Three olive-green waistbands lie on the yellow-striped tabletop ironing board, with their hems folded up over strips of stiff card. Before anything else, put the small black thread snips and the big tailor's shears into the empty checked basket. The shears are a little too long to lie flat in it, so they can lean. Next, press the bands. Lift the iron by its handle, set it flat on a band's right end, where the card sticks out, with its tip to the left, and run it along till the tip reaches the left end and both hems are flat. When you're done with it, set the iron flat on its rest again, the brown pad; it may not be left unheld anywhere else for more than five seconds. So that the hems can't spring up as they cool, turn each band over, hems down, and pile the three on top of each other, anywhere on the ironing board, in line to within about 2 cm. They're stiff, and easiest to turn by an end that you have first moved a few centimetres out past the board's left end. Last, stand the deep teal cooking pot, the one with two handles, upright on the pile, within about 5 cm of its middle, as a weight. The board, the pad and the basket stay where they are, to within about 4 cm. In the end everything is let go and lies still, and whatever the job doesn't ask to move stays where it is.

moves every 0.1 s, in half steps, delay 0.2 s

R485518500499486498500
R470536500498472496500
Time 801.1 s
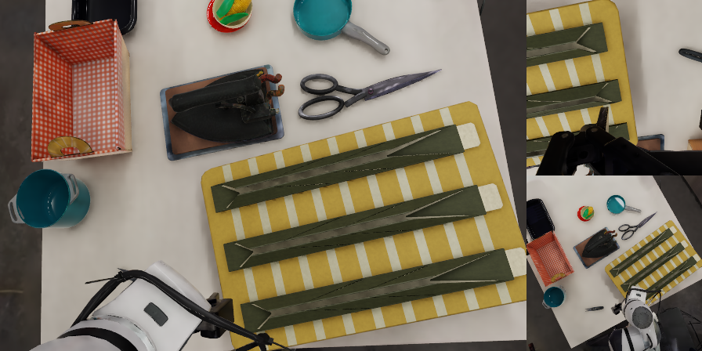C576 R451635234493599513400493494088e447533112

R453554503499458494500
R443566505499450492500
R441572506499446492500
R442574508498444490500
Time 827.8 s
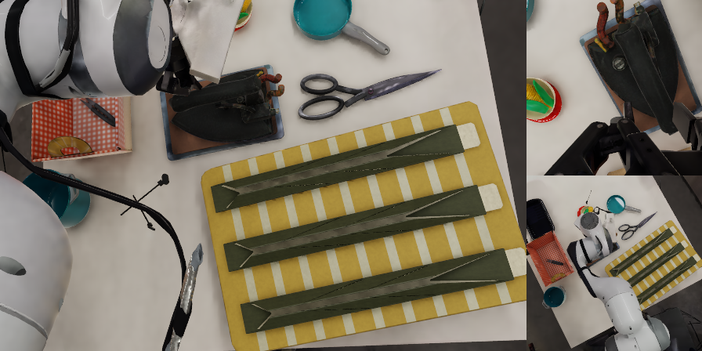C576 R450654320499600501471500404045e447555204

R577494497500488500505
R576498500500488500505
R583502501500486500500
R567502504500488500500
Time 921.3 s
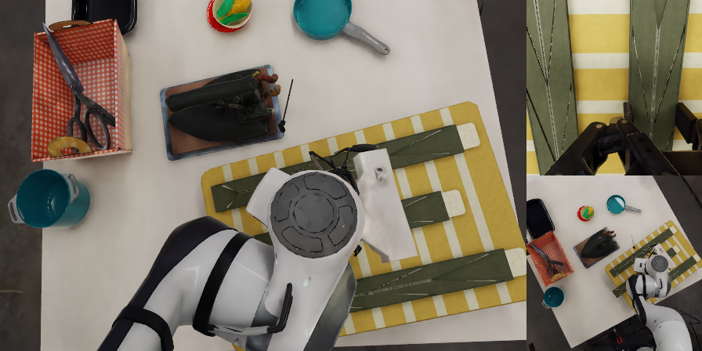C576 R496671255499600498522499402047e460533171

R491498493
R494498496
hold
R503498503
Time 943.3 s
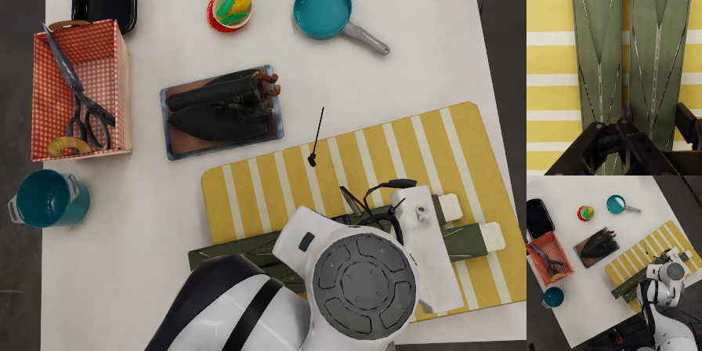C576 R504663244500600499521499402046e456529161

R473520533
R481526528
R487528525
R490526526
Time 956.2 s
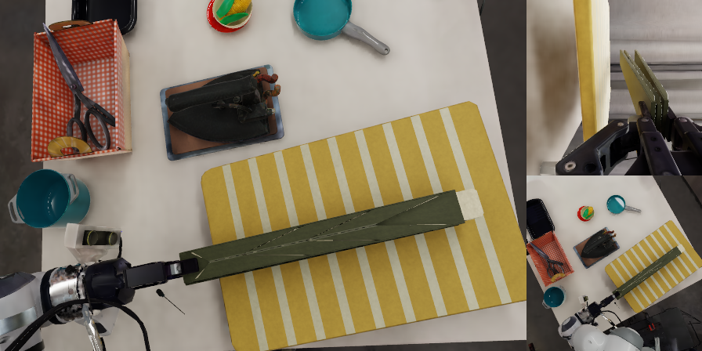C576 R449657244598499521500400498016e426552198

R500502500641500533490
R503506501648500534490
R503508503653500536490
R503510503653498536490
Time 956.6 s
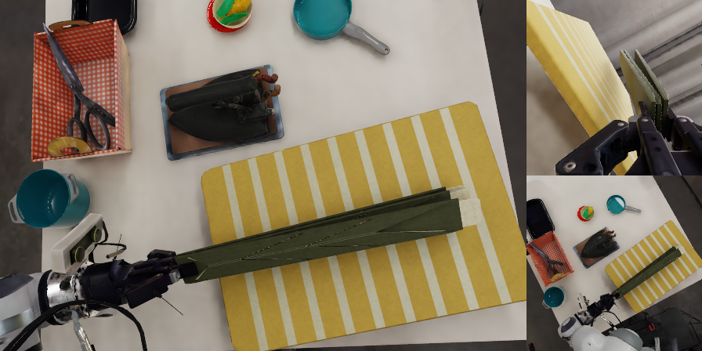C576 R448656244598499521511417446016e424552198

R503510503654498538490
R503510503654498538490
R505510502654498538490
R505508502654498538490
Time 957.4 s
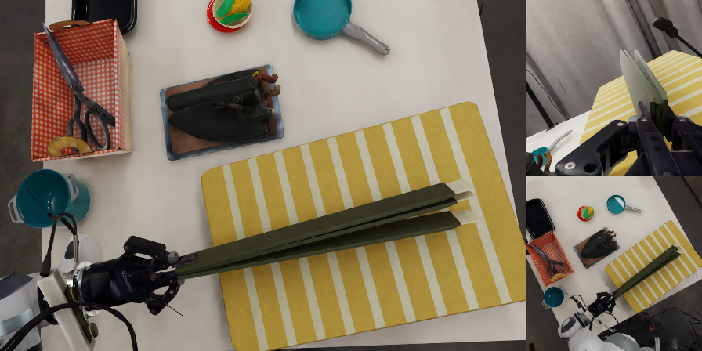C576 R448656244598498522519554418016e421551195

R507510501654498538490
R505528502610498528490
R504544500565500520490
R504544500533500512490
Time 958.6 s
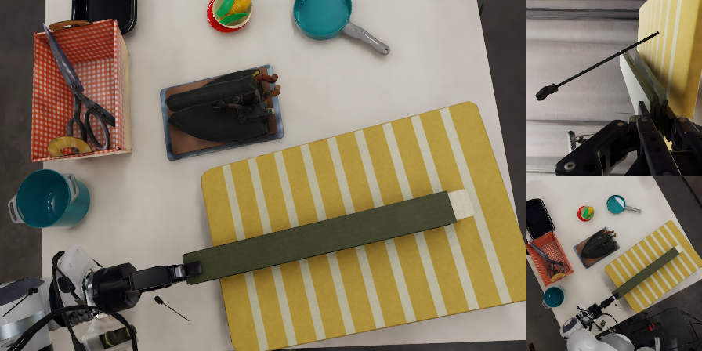C576 R448663242598499522502600497016e416554196

R499540513505500502490e480528515
R499534513e481524512
R498530512
R498528512506500504490
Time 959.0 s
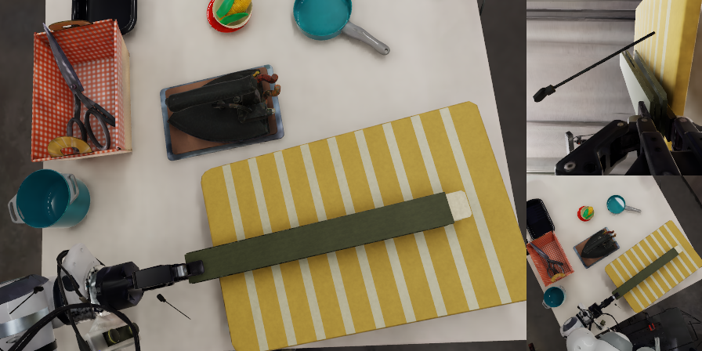C576 R448666243598499522501600497016e416556198

R500526511506502504490
R500524509
R501520506
R499514503
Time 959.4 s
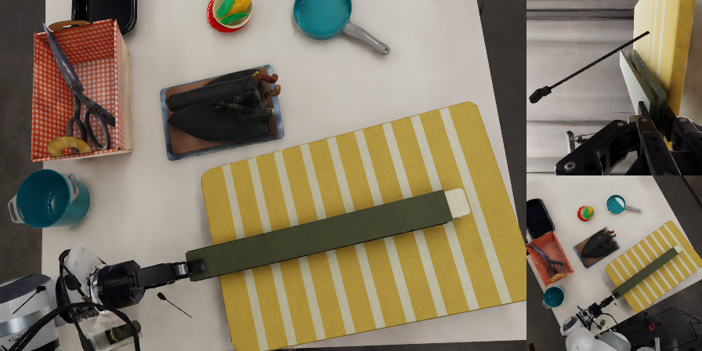C576 R448667244598499522501600499016e414557198

R500508500
R500504500
R500504500
R500504500
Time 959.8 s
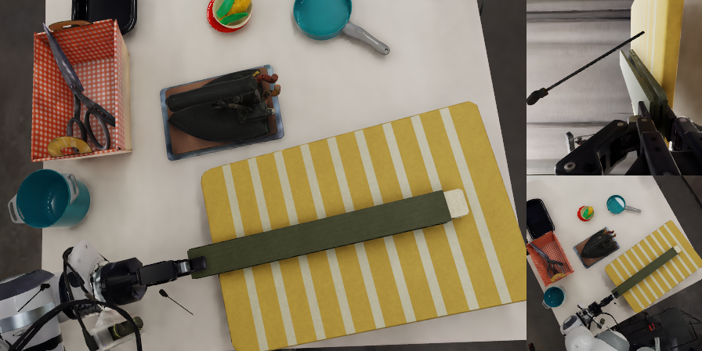C576 R448669244598499521501600500016e413559199

R500504500
R500504500
R500504500
R500504500
R500504500
R500504500
R500504500
R500504500498500501529
R500504500498500501529
R500504500498500501528
R502494499499500498518
R504486498500500496508
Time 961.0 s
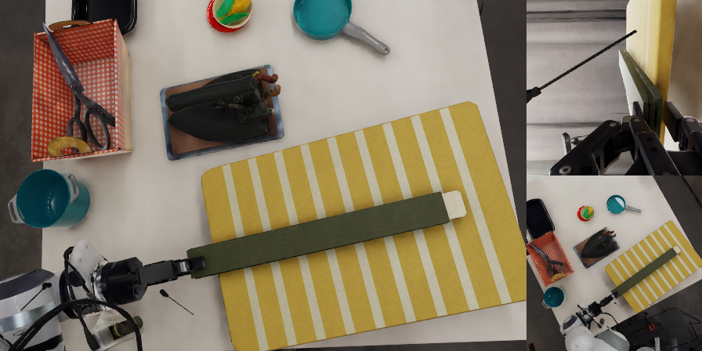C576 R448671244598502521498600500032e414559199

R504482498
R504482498
R502482499
R502484499
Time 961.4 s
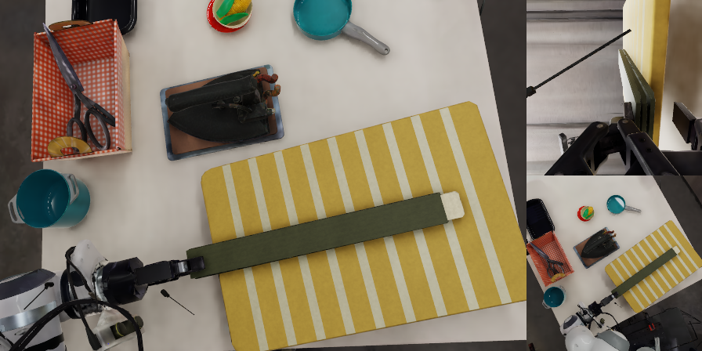C576 R448671244598502521498600500045e414559199

R500488500
R498490501
R498494501
R467496495
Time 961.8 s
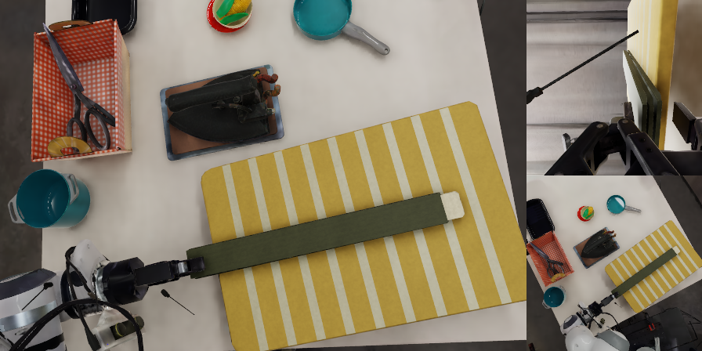C576 R449670244598500521500600500045e414559199

R438496488
R430498484
R427466483
R430438484
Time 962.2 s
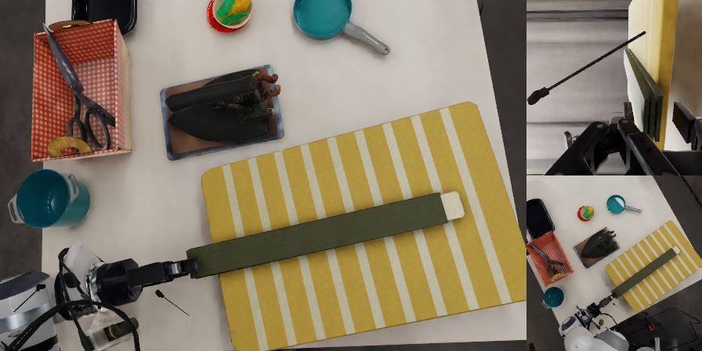C576 R445669244598500522500600500045e413559199

R437432495505504515500
R440436507511506530500
R443456514515508544500
R445482519516510552500
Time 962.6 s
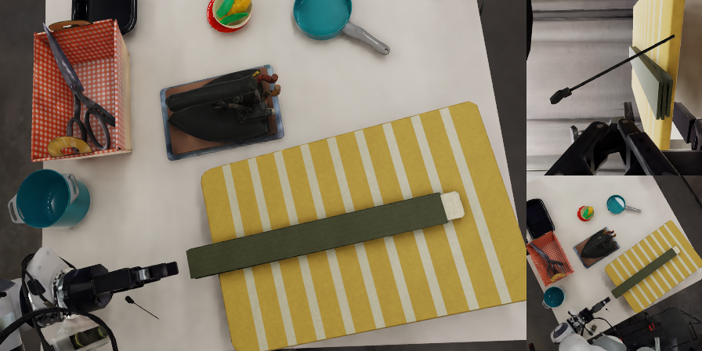C576 R434662242598502522498600501045e411556195

R446504521518510556495
R446516521518510556495
R445522519518512556500
R443524518519512555500
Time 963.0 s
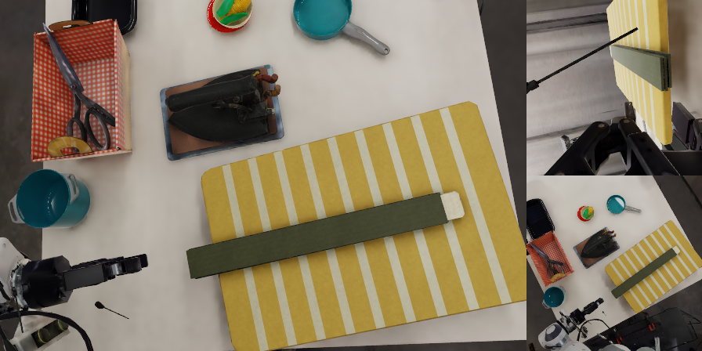C576 R425657245596522519476597509042e416547187

R440524517520514557500
R440522517520516557500
R440520517519518555500
R440518517518520551500
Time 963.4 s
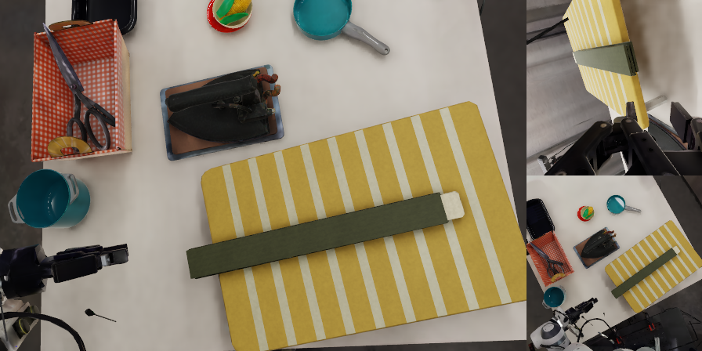C576 R417660249587545517452586518040e420542183

R447516514515518546500
R453516512512516538500
R456516510511516536495
R458516509509518535495
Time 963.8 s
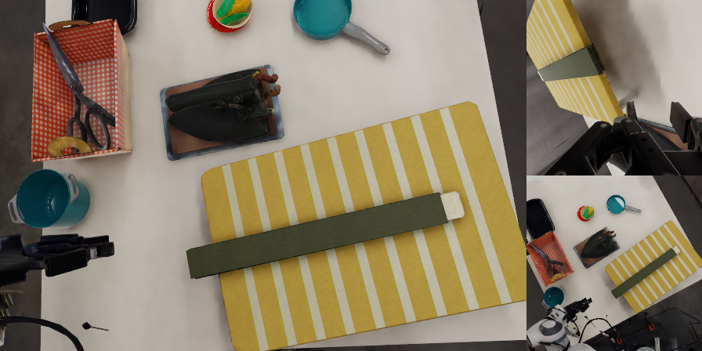C576 R409661252576564515435571527040e424539180

R451518513509522540495
R444518516509526546500
R437516521508528549500
R435516522508530549500
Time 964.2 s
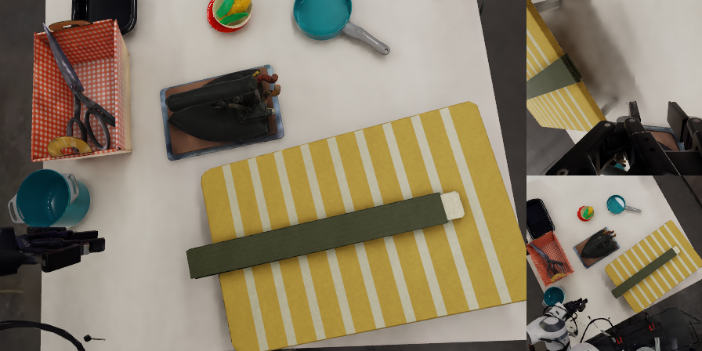C576 R403663254565575512426558535034e426538179

R433514522506532550500
R433516520506532550500
R433516520504532549500
R434514520504532549500
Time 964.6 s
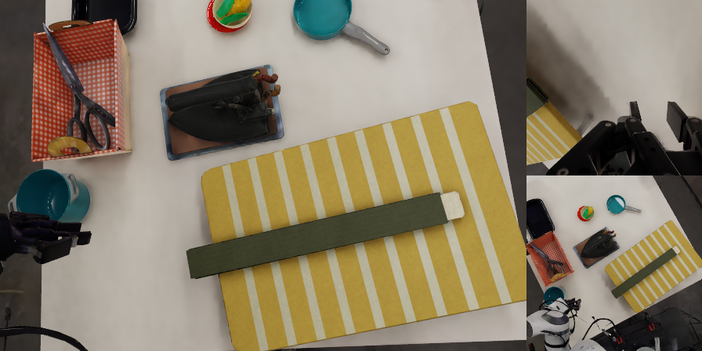C576 R394664257546589506420538546034e429537179

R452512514502524534500
R456510515501522532495
R457512512500520530495
R457512512500520530500
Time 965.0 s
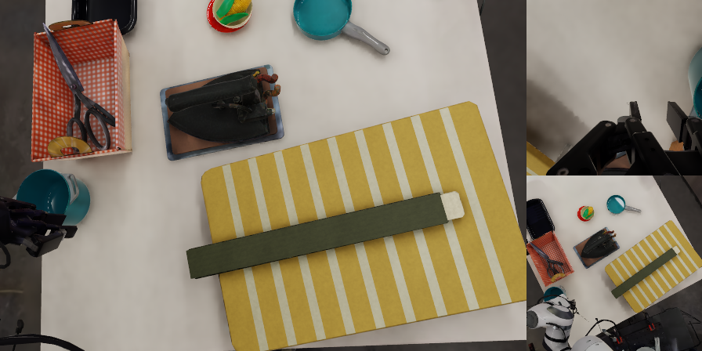C576 R385665260527596503420520557033e431537179

R471514508501514522500
R475516507500512520500
R476518504499512518500
R475520502497512519500
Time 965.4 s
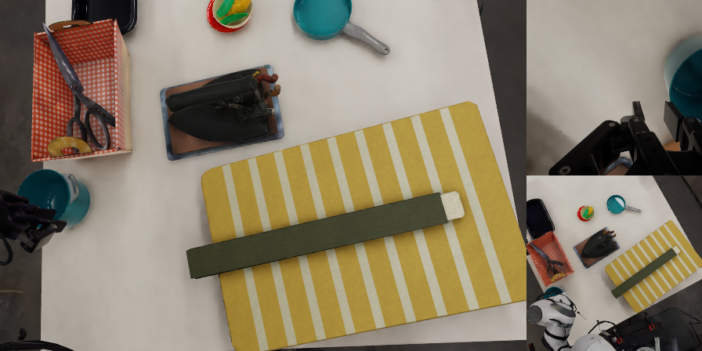C576 R381665262515599502423510563029e432537180

R477520501497512519500
R477520503497510519500
R477520503499510518500
R483520501499508513500
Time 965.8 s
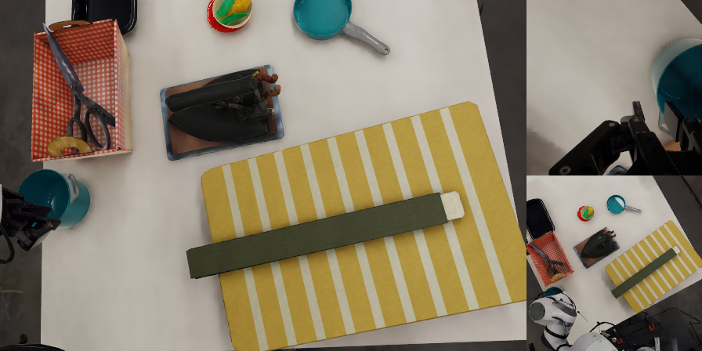C576 R377665263507600501426505567029e432537180

R488520498498506510500
R492518497499504507500
R494516496498504505500
R494516496
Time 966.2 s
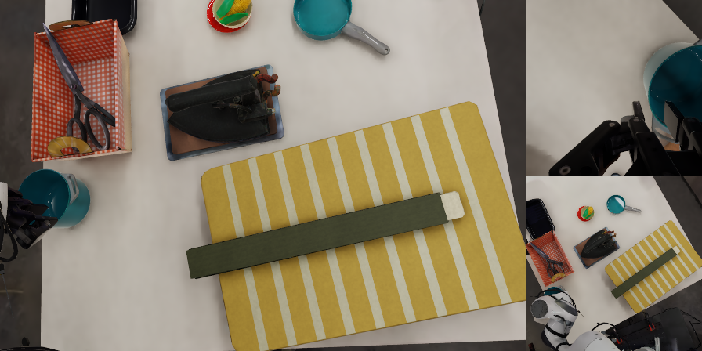C576 R376666264503600500428502569029e433538181

R494516496
R497514497
R497512499
R499506498
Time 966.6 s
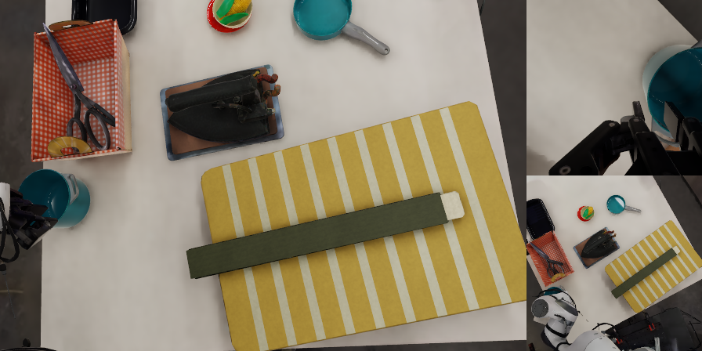C576 R375667264501600500428501570029e433538181

Re493498494
hold
hold
R503496501
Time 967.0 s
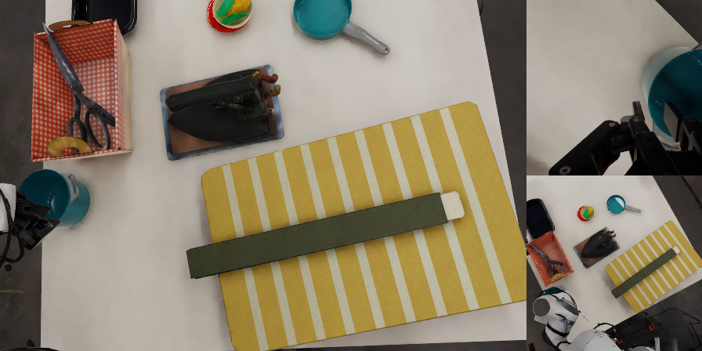C576 R375668263500600499429501571029e433538182

R503494501
R503494501
R503494501
R503494501
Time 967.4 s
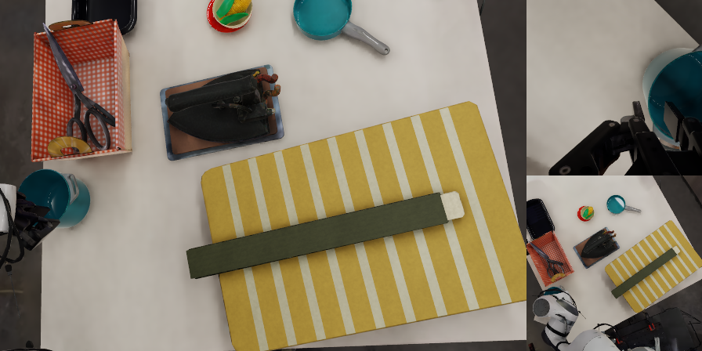C576 R374668263500600499429501570029e432538182

R503494501
hold
hold
hold
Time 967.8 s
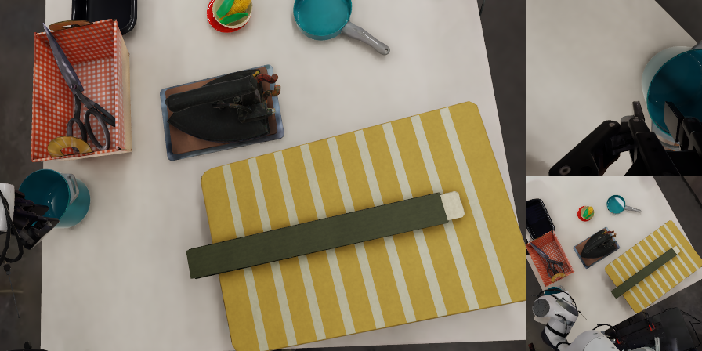C576 R375668264500600500429500570029e432538182

R501502497
R501502497
R499526498
R497544499
R494558501
R492552506
R493550509
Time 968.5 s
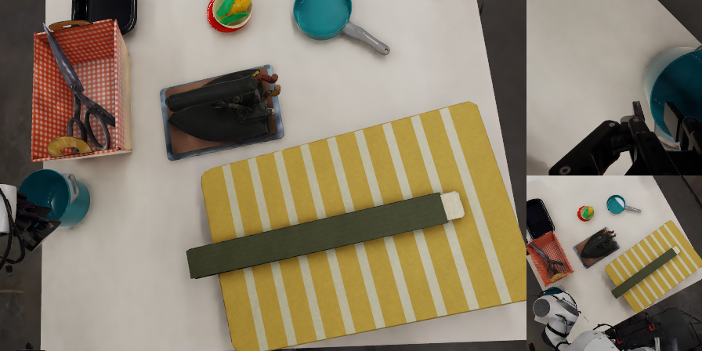C576 R375669263500600499429501570029e432538182

R495546513
R495542513
R495540513
R495536513
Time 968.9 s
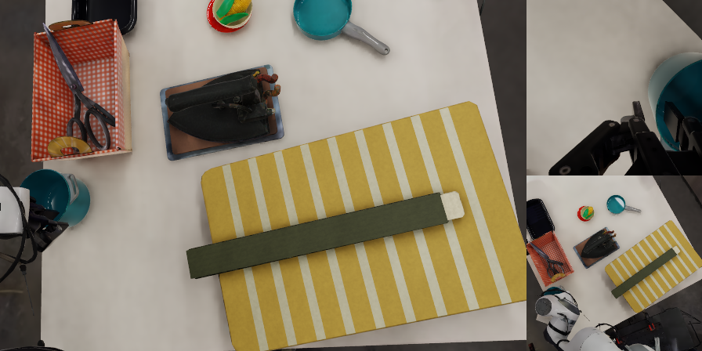C576 R375675262500600498428502570029e431540185

R495534513
R492534512
R492534512
R492528512
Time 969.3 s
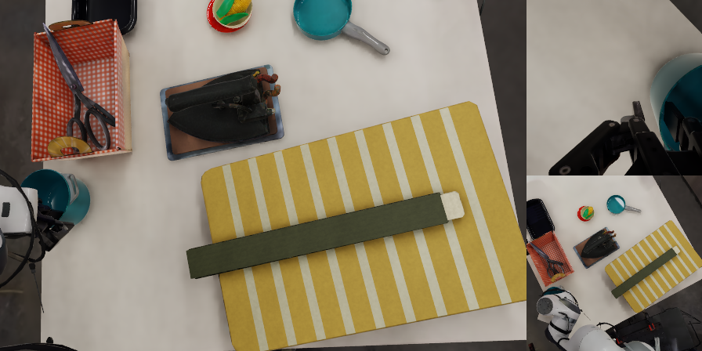C576 R375678262500600498428502569029e431542187

R492522512
R493518514
R493514514
R494512511
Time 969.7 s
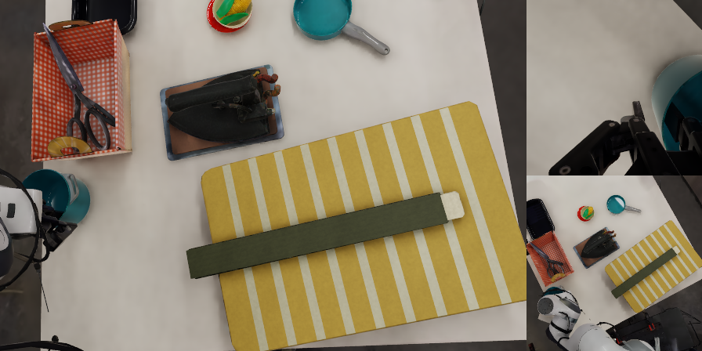C576 R375681262500600498428502569029e430543188

R495508509
R495504509
R497500508
R498498505
